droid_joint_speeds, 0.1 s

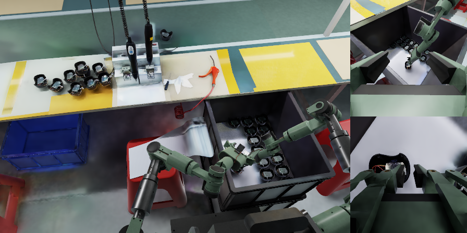R joints -2 71 -39 -91 56 29 74, 465 -226 -313, 27 22 -94, 64 -77 0, 19. L joints 4 98 -26 -115 -40 98 -73, 366 -105 82, 50 -58 -65, -76 -65 0, 73. Camera -103 277 1127, 55 -8 -83, -14 -99 0

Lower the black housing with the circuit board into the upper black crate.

[0.19, -0.05, -0.03, -0.12, 0.16, 0.01, -0.06, 0.72, 0.00, 0.00, 0.00, 0.00, 0.00, 0.00, 0.00, 0.00]
